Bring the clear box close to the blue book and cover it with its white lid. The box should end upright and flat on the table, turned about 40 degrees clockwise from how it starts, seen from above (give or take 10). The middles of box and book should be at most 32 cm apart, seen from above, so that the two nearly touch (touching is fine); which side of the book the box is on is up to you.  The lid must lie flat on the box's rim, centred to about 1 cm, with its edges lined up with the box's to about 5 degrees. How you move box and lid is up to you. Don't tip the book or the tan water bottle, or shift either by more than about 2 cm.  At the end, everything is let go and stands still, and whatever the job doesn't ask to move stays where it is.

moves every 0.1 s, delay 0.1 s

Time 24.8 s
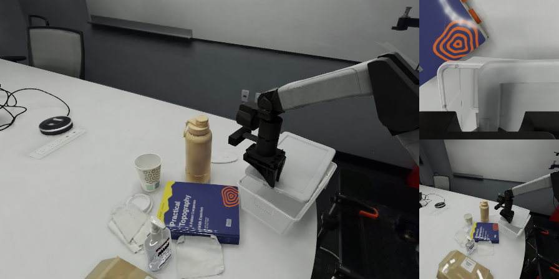C535 R552623371502600496562502578022

R495477492504505501490
R495478492503505501490
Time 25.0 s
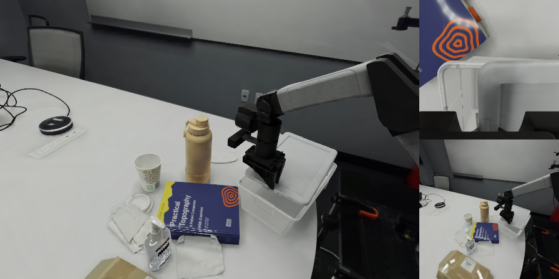C535 R552623370503600496564501577022

R496479492503504501490
R495480492503504501490
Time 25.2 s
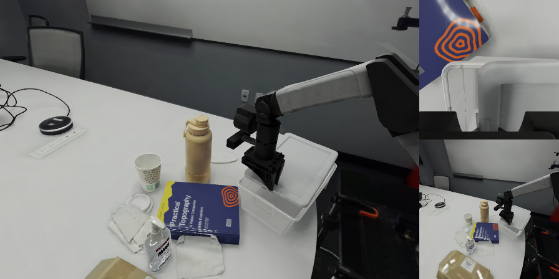C535 R551623369503600497564500576022

R495481491503504502490
R496481493503503502490
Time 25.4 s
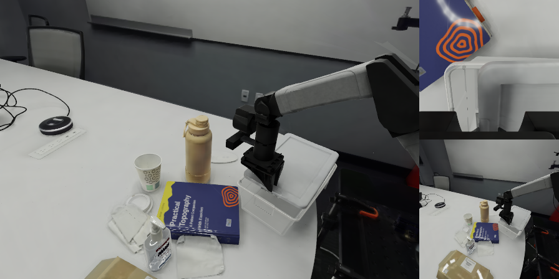C535 R550624368504600497565500576022

R497481495503503502490
R498481497502503502490
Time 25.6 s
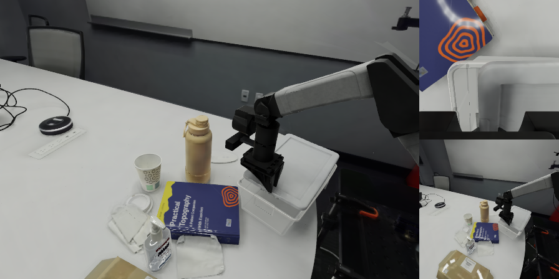C535 R550624367504600497565500576022

R498481498502502502490
R498481498502502502490
R498481498502502502490
R499481498502502502490
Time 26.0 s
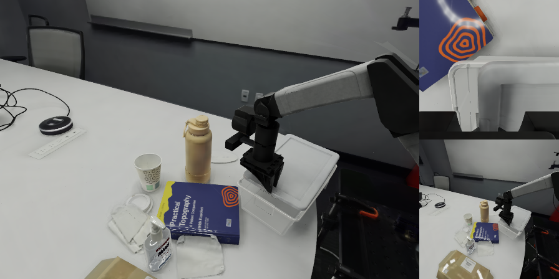C535 R550624367503600497566500575022

R499482500503502501490
R501485502
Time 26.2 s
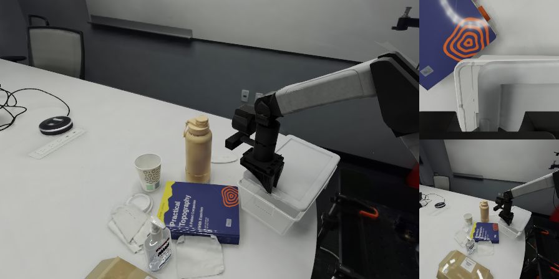C535 R549622365502600497567501575021

R503492503
R504498503
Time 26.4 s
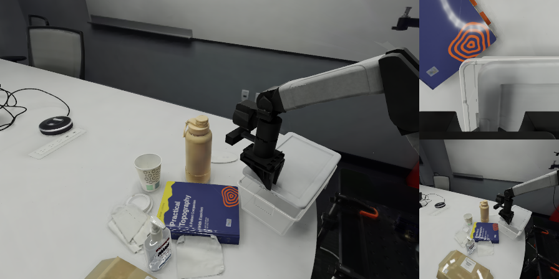C535 R548619365500600498567501574021

R504501502
R503502503
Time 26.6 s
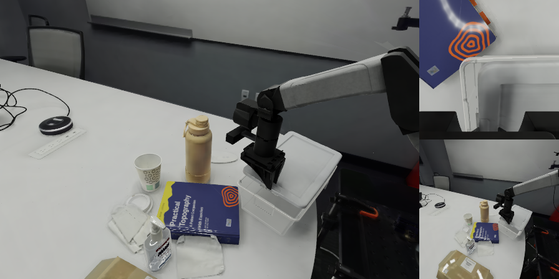C535 R549618365500600498567501574021

R502502503
R501502503
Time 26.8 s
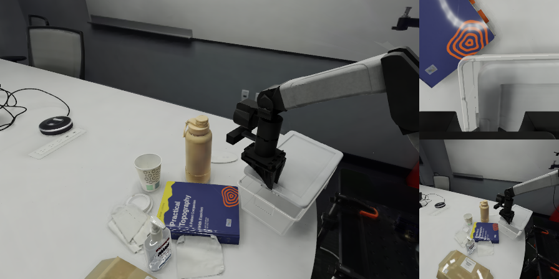C535 R549618365502600499567500574021

R500502502
R500502501
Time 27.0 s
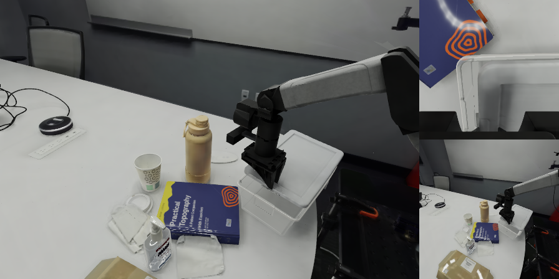C535 R549618366502600499567499574021

R499502501
R499502501
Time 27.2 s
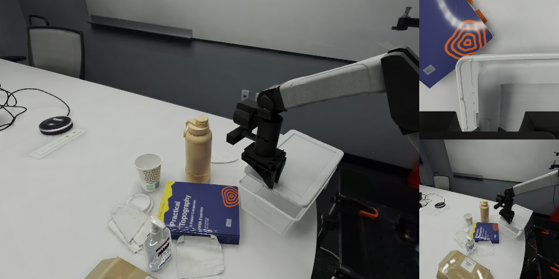C535 R549618366502600499567499574021

R499502501
R499502501
R499502501
hold
R500502500
R500502500
R495502495
R491502490
R486502485
R484502482499499500490
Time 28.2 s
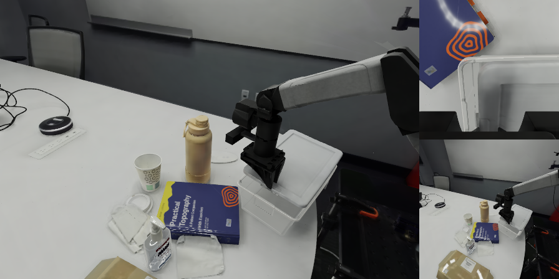C535 R548618365502600500567499574021

R486502483
R490504486
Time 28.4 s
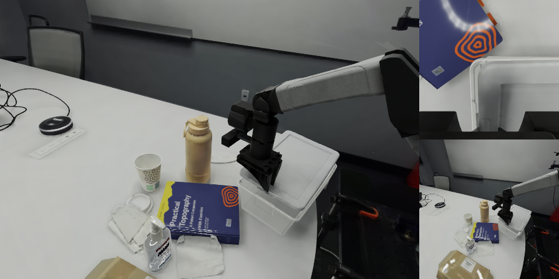C535 R545619363502600500566499575021

R494505489
R496505492
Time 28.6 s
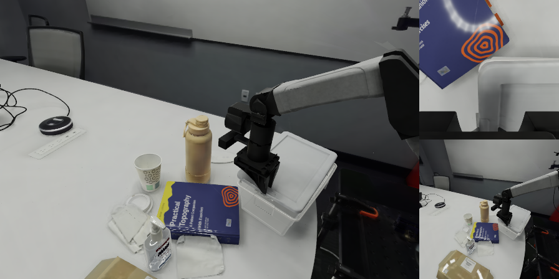C535 R544619361502600500565499576021

R497507494
R497508495
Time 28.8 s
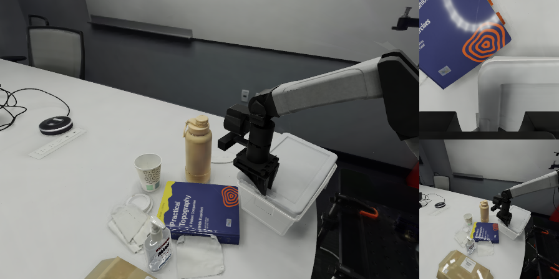C535 R544619360502600500566499575021

R498507496
R498509495
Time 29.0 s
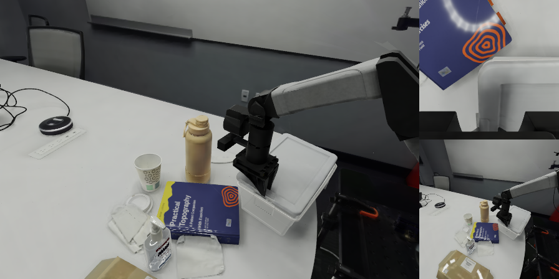C535 R543620360502600500566499575021

R499511495
R500511495
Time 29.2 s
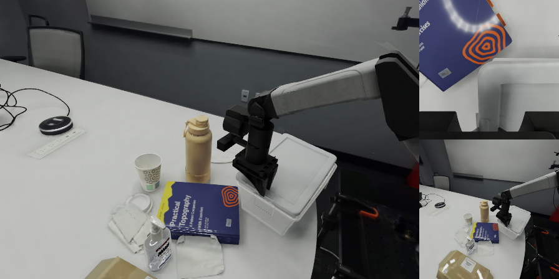C535 R543620361501600500566499575021

R501510494
R502508493
